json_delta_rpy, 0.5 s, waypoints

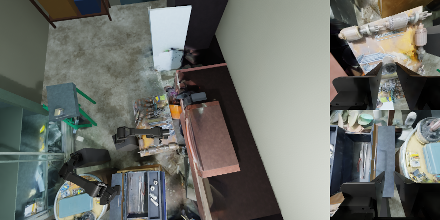R 373 39 287, 38 -16 -91, -33 -94 2, 20. L 114 528 176, 0 -2 -100, -47 -88 2, 26. Camera 292 529 1458, -28 12 -95, 41 91 0

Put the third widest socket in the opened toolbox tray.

{"right": {"position": {"x": -0.1, "y": 0.0, "z": -0.1}, "grip": 0.23}, "left": {"position": {"x": 133.2, "y": -82.7, "z": 44.5}, "rotation": {"roll": -0.4, "pitch": -0.1, "yaw": -41.6}, "grip": 0.00}}
